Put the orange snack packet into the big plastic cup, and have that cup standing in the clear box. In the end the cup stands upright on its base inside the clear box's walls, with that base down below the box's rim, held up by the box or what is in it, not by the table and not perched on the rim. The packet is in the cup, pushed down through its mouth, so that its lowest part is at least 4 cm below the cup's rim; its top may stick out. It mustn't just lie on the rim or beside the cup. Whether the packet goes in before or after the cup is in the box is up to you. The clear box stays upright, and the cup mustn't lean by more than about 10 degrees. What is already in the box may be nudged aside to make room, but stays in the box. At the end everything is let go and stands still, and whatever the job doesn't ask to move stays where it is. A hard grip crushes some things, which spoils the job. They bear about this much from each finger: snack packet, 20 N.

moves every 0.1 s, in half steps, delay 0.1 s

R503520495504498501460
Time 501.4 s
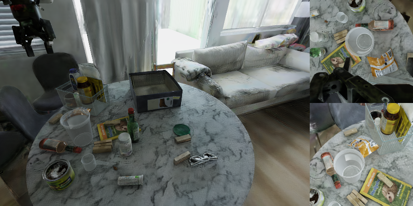C535 R403547386513595471404520522088e367470289

R504538491508494502460
R508566484514490503460
R511584472519488505461
R511580466519488505470
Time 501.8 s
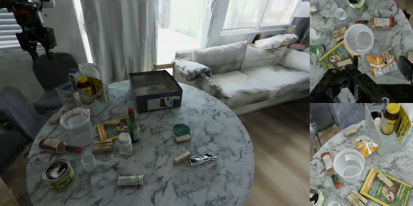C535 R404555387513596474404518520057e366470288

R510580459521488505479
R509580457524486504487
R506580458524486504500
R507584456524486504500
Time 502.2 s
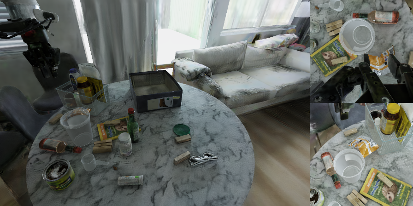C535 R406568383512598484402514516035e364470283

R506588458526484504500
R505584462523486506500
R502578468519488505500
R501568473514492503500
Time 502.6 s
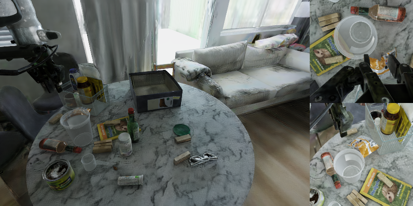C535 R407581379510599493401511511035e363470279

R499556481512494501500
R498544485510496500500
R499536489508496502500
R502530492506496501500
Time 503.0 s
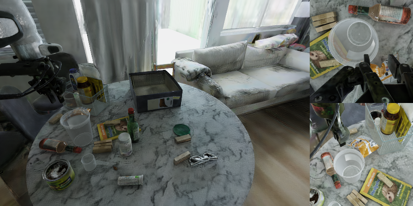C535 R407589377510599497401511510035e363470279

R503526497
R502524499
R504522499
R504522499
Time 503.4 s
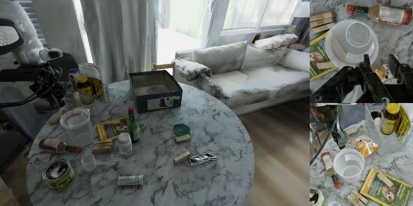C535 R407593377510599498401510509035e364470280

R504522499
R504516499
R507510498
R507506498
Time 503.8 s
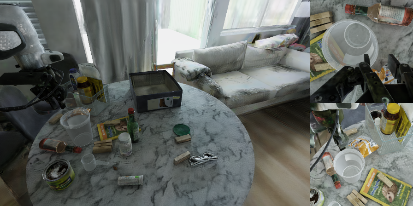C535 R407595377510600498401510509035e364470281

R507502498
R507502498
R507502498
R507502498
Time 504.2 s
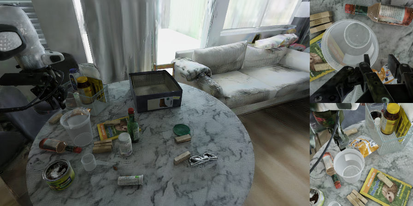C535 R407595377510600499401510509035e365470281

R505500497
hold
hold
hold
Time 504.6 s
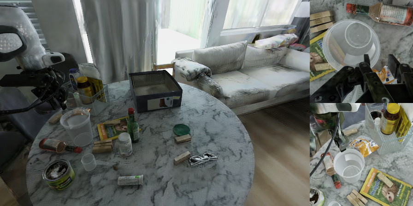C535 R407596377510600499401510508035e365470281

hold
R498518500
R498536501
R498554501
R497562503
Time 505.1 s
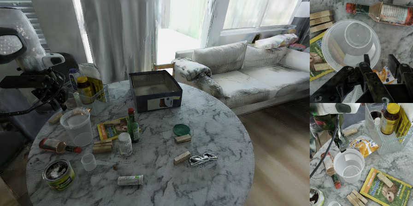C535 R407598376510600500401510508035e366470283

R499562506
R500554506
R500540508
R498532508
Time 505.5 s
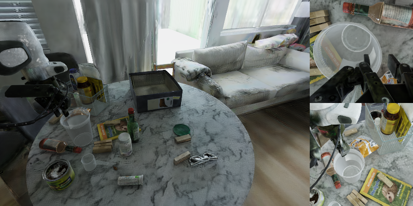C535 R407606376509600500401509507035e368470287

R498526508
R496524507
R497526505499506498500
R497526505499506498500
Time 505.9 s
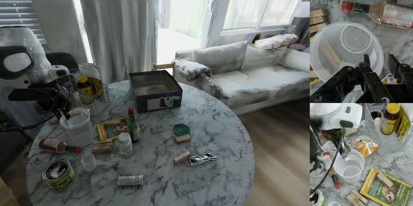C535 R407609376509600500401509506035e370470290

R497524505
R497522505
R497516505498504500464
R495512505498504500464
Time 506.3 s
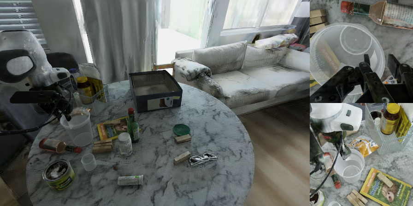C535 R408611376509600500401509507032e371471292

R495508505498504500468
R496506507499504498477
R496506507499504498486
R496506507499504498495
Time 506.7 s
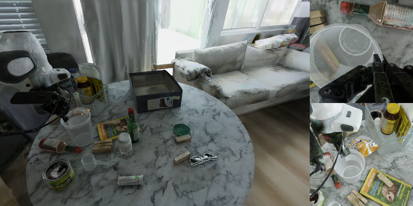C535 R408611376509600500401509507003e371471292

R497506505
R497506505
R499504504
R499504504
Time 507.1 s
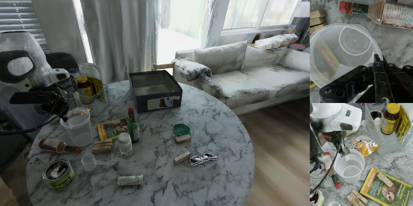C535 R407612377510599500401510509003e371471292

R501504502
R500504502
hold
R500504498
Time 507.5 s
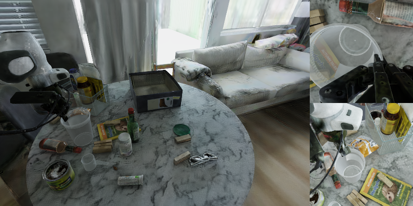C535 R407612377510599500401510509003e371471293

R499504498
R499504498
R499504498
R499504498
R499504496
R499504496
R499504496
R499504496
R499504496
R499504496
R499504496
R499504496
R498482500
R499460504
R498420510
R496380516
R494346523
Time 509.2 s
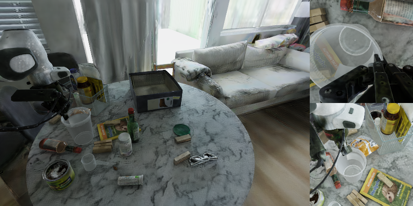C535 R408608379510599498401510510003e370471291

R487324526
R484360515
R479370528503494503497
R477378544501494504497
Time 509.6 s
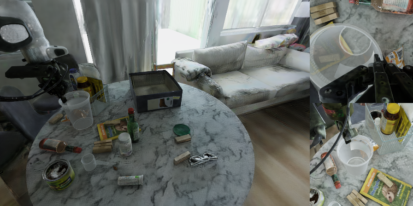C535 R409588384512599499401512511003e366470285

R475396566500494506497
R474412580500494506497
R474432588500496506497
R475458593498498508497
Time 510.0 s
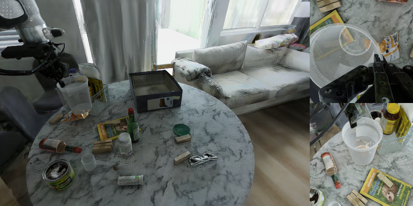C535 R408576394513599500401512509003e366470287

R475474599496500507497
R479484602497500505497
R480488604
R484488603
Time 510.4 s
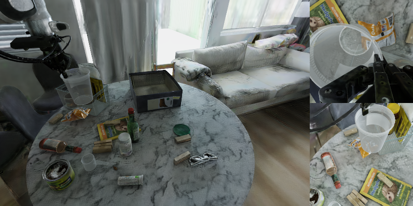C535 R405575409510599500401510509003e371472297

R485486601
R488482573
R487482567
R489480559
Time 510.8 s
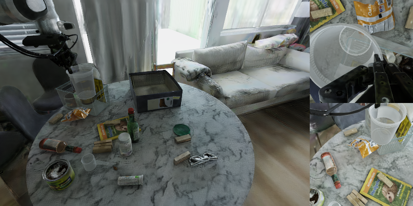C535 R404577421510600500401510509003e376476308

R488478555
R487478550
R487478542
R488476530
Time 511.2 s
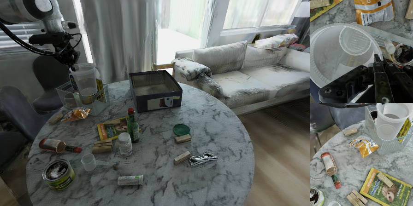C535 R404577429509600500401509510003e379479314

R490476522
R489474518
R490474516
R487474517
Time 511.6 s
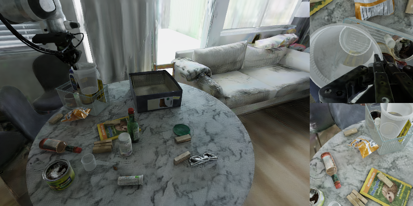C535 R404577433509600500401509510003e380481318

R487476517
R488476516
R489476510
R489476503
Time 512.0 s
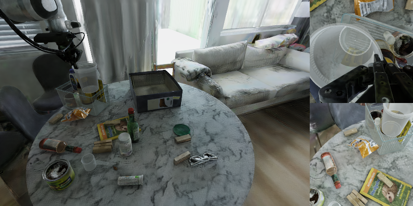C535 R404578436509600500401509510003e380482320

R490474498
R489474495
R489474495
R489474495
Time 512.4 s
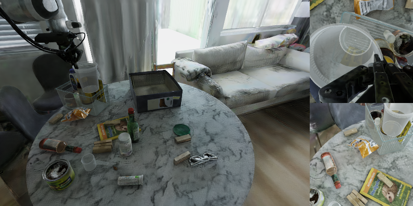C535 R404578436509600500401509510003e381482320

R491476496
R495482495
R502488492
R504494491
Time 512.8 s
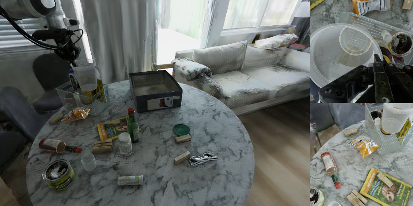C535 R402575437509600499401509509003e380482320

R506496491
R502500492
R500502494
R497502495
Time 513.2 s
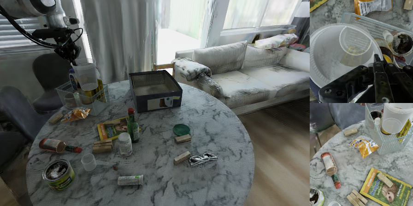C535 R403574436510599499401510509003e380482320

R497504495
R499502496
R499502496
hold
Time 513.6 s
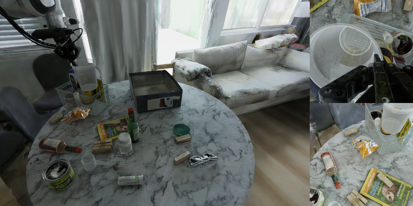C535 R402575435510599498401510509003e380482320

hold
hold
R501500504
R501500504
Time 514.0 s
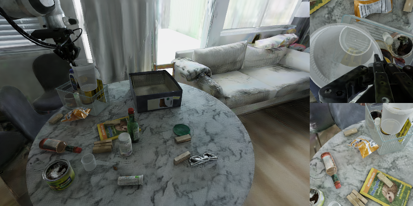C535 R402575435510599498401510509003e379482320

R501500504
R494524509
R488546514
R486574515
R489596518
R494590517
R500594516
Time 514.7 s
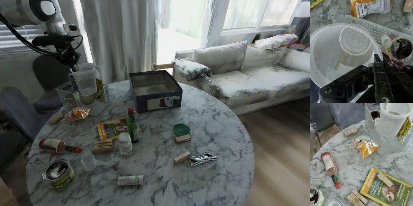C535 R400584435509600498401509508003e380483321

R502596515
R502578515
R500576515
R500568516
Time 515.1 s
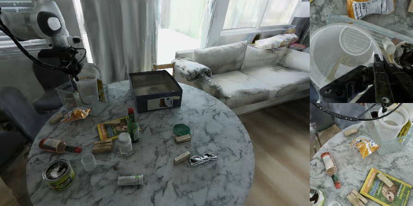C535 R401596435509600498401509508003e382486325

R500564516
R500550515
R500546515
R501540513
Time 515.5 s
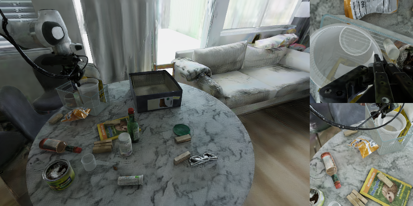C535 R401603435509600498401509507003e383488327

R499538512
R499532512
R499530512
R499530512
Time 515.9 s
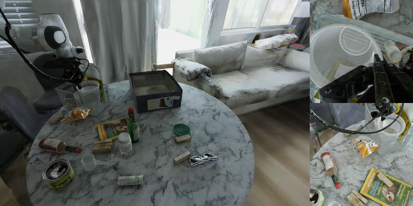C535 R401606436509600499401509507003e383489329

R500532510
R500534510
R500530510
R498526510500504498519
